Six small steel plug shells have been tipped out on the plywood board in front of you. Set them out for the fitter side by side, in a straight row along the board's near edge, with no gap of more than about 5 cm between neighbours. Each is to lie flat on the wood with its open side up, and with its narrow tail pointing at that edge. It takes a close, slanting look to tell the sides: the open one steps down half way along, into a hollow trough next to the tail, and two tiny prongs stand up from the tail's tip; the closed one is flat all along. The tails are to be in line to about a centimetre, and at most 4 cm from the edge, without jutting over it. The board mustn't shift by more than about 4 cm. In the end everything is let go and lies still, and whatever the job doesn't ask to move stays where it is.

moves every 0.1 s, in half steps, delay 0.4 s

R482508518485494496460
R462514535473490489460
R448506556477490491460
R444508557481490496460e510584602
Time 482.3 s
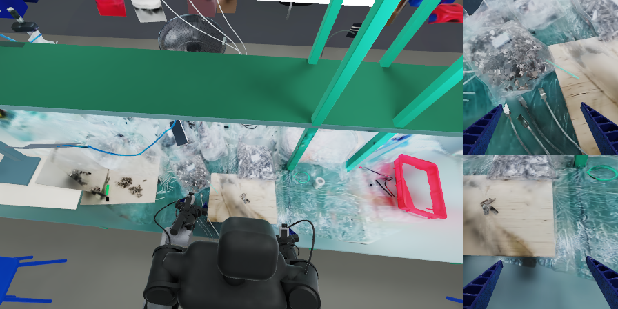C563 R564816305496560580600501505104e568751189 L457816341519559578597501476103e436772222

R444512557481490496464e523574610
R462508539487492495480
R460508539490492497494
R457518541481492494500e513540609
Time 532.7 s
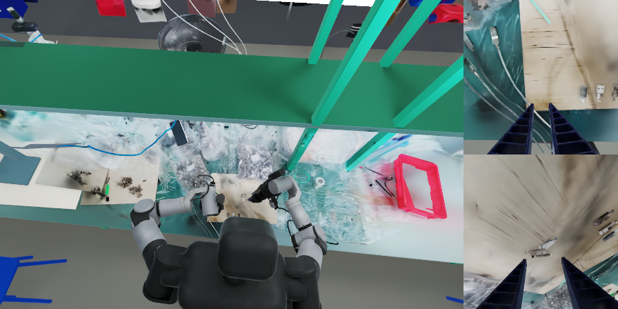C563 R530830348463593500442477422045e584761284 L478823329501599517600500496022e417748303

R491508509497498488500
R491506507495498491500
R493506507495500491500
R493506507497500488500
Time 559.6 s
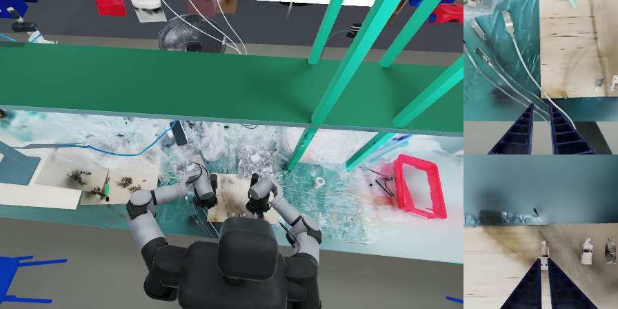C563 R539838323499595468400499501011e578759290 L471822330500600492600500497021e416735310

R500510502e505488509
R498506500e505488509
R502502504
hold
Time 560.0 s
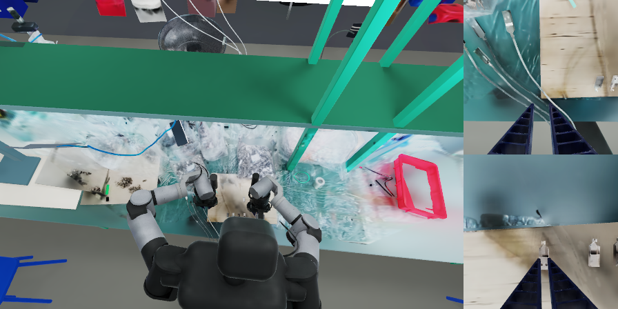C563 R540839322499594466400500504011e578758291 L471822330500600492600500497021e416735310

hold
hold
hold
hold
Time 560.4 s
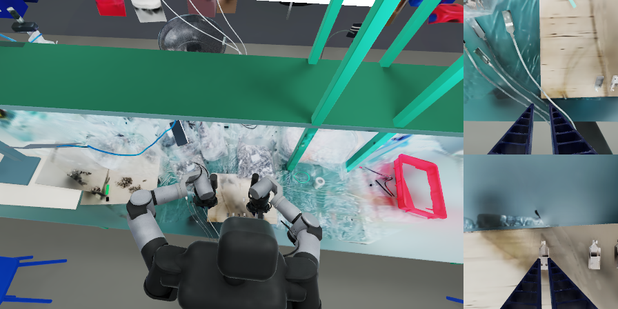C563 R539840322499594466400500504011e579756292 L471822330500600492600500497021e416735310

hold
R502500502500500500514
R502500502500500500512
R502500502502500500509
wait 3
R500490498
R500478498
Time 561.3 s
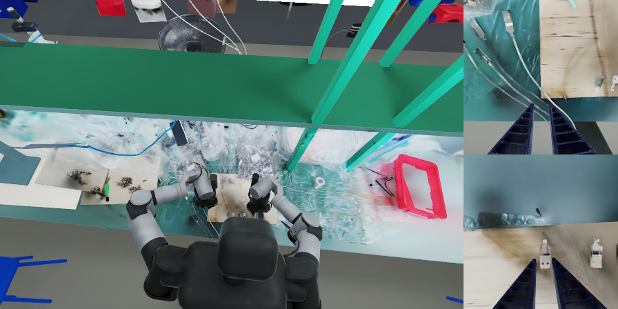C563 R540840323499594466400500504022e579756292 L471822330500600492600500497021e416735310

R510466501 L523506509510500501500
R520458502 L545510519520498502500
R536460502 L563512519520500500500
R548464498e552468498 L565514523516500500500
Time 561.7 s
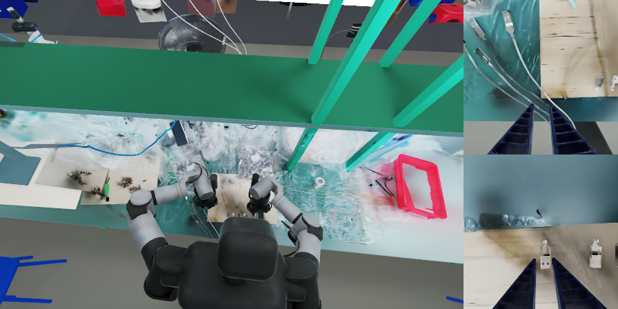C563 R540839322499594466400500504022e580756292 L471822330500600492600500497021e416735310

R554470494e554464498 L563514525514500500500
R558472497 L561514525516500500500
R558476495 L562516527518500500500
R556480495 L557514524514500500500
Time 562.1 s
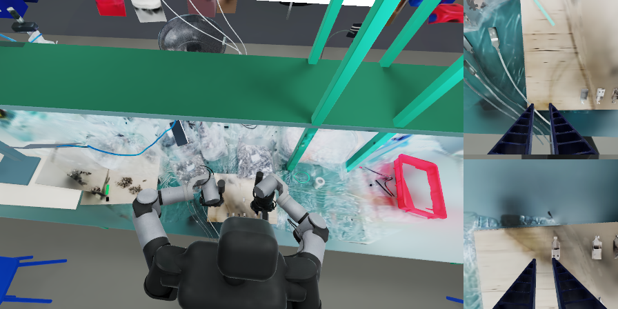C563 R545832322498594466400500504022e586753291 L481824334500600504600501498021e422738312

R558480493e543466489 L557514524514498500500e552526498
R562480493e547460488 L560516527518498500500e556528495
R556484497 L552516518514498498500
R540488497 L549516520514498500500
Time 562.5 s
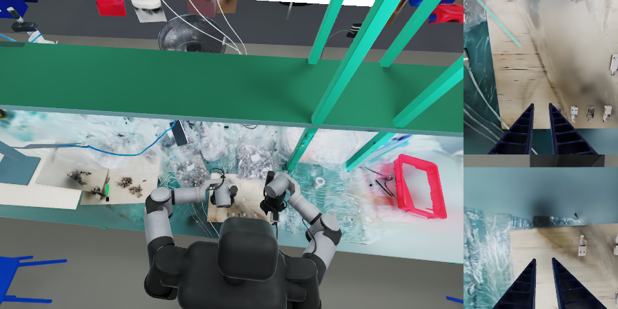C563 R557827321499594466400500504022e597747289 L494827339500599516600501498021e433742314

R534492498 L555516526518498500500
R528494499 L551514520514500500500
R514496498e510476503 L538514518512498501500
Re507476507 L532512518514498500500
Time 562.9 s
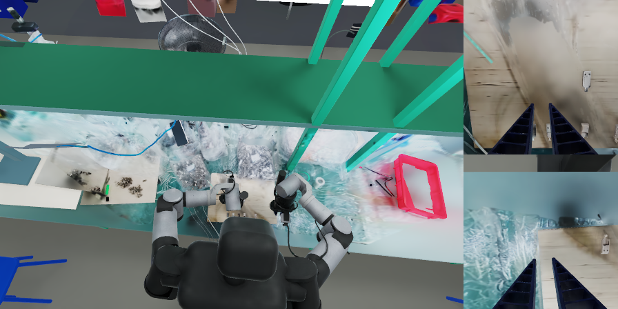C563 R569823319499594466400500504022e604741286 L506830344500596527600500499021e444746314

L530512513512500501500
L523510511508500501500
L517508510506498501500
L509506507
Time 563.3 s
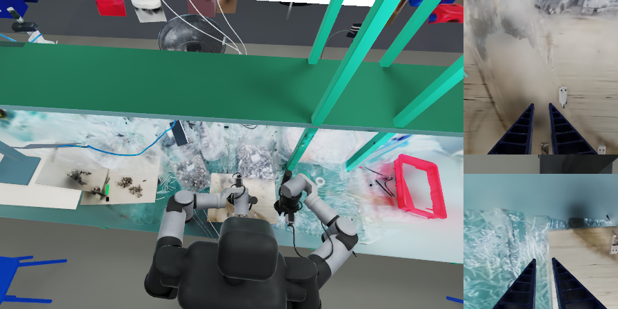C563 R573822319498594466400500504022e607738285 L516832348500593537600500500021e454748313

L507506505506500499500
Re501484508 L507506507508500499500
Re501482510 L508508501508500499500
L508510503506500501500
